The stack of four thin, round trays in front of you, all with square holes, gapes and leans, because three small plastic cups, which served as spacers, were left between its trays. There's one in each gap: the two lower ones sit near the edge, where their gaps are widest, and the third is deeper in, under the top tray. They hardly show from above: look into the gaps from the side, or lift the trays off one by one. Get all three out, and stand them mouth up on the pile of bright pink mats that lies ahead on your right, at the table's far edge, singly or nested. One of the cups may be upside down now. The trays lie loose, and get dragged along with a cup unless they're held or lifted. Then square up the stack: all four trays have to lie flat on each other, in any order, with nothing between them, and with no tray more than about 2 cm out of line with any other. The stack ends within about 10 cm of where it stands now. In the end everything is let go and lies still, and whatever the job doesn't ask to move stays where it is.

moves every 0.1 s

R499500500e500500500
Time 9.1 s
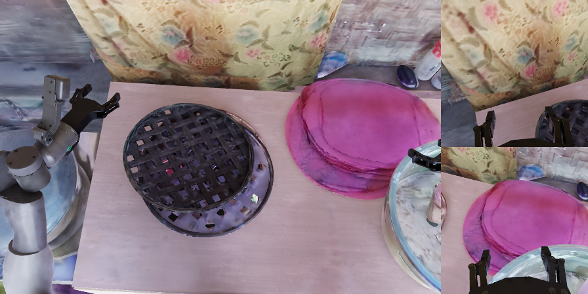C564 R616670333474560576595502531072e628664211 L430669372533527590594498466072e397701254

R497501501e500501501
R493502502500499501500e500502502
R489503503500498502500e500503503
R486504504500498503500e500504505
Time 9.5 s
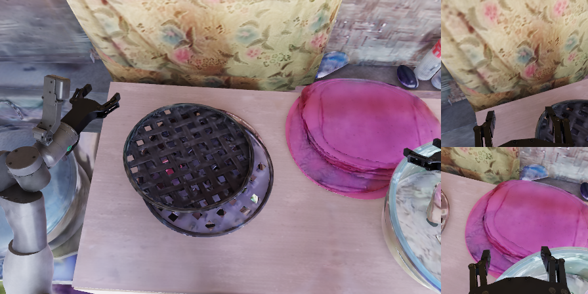C564 R614671334472560575595503532072e628664212 L430669372533527590594498466072e397701254

R482504505500498503500e499505506
R478504506500497503500e499506507
R474503506500496503500e499506509
R471503506500496503500e499506510
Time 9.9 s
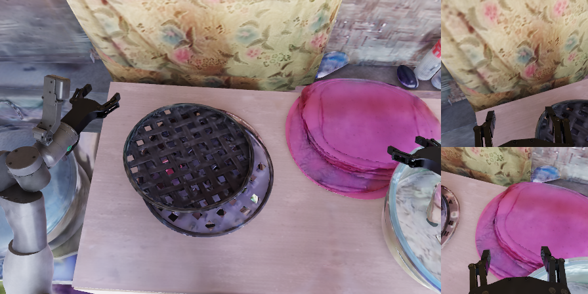C564 R605673337466559574593507536072e628666215 L430669372533527590594498466072e397701254

R468503507500495503500e499505511
R465503507500494502500e499504513
R462501506500494502500e499504514
R460500505500494502500e498503515
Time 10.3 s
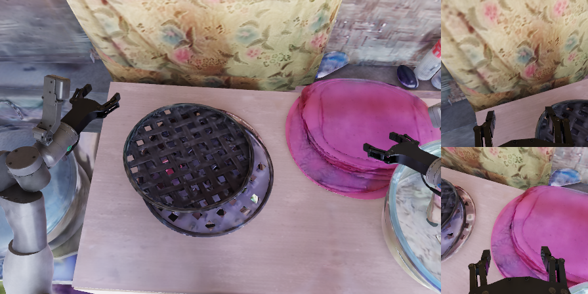C564 R593675340460558571590510542072e628668220 L430669372533527590594498466072e397701254

R459500504500493501500e498501516
R458500502499493500500e498499517
R457500501499493499500e498497518
R458499500500492498500e498495518
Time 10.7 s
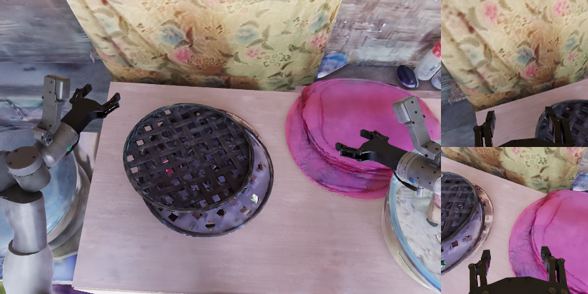C564 R577676341454559566586511550072e627667227 L430669372533527590594498466072e397701254

R460500498500493498500e498493517
R462500497499493497500e498491516
R465501495499493496500e498490517
R469500494499494496500e498489515
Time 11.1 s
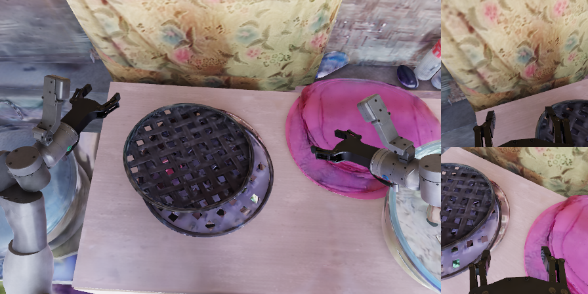C564 R560677340450563560581508558072e627664234 L430669372533527590594498466072e397701254

R472501493499495495500e498488513
R476502493499495495500e498487512
R480502493499495495500e498487510
R484503494499497495500e498488508
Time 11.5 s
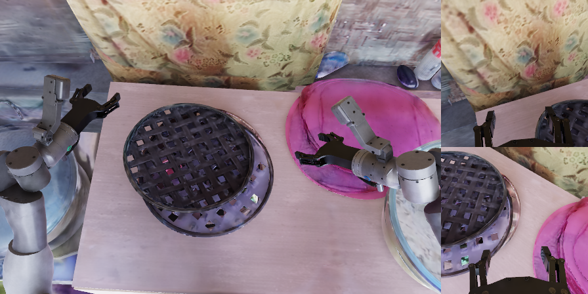C564 R552678338451567556578505563072e626659238 L430669372533527590594498466072e397701254

R487503495500497495500e498489507
R490503495500497496500e499490505
R493502496500498497500e499492504
R494501497500499497500e499494503
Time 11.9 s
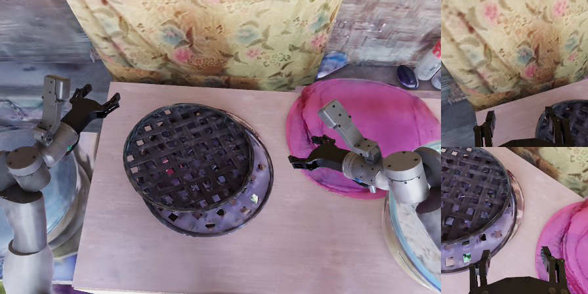C564 R548680337453570554576501565072e626656240 L430669372533527590594498466072e397701254

R496500498e499496503
R498500498e500498501
hold
hold
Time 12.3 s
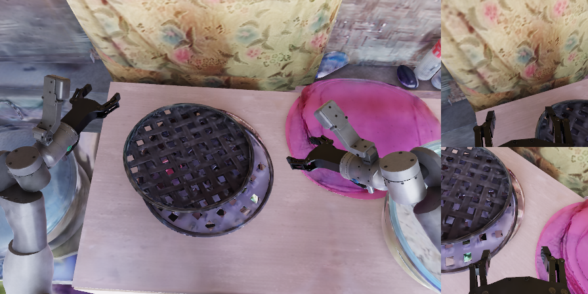C564 R547680336454571554576500565072e626655240 L430669372533527590594498466072e397701254

hold
hold
L500503492503503504471
L501506484507507508471
L500514472510511514481
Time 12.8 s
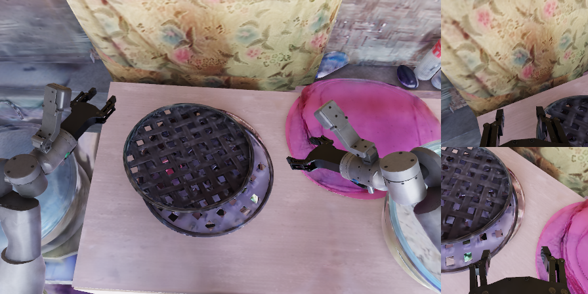C564 R547680336454571554576500565072e626655240 L430669367538522590591508459046e392700245

L501519464513514518500
L501523459514515520500e480486436
L501524458514515521500e490491443
L500524458514516521500
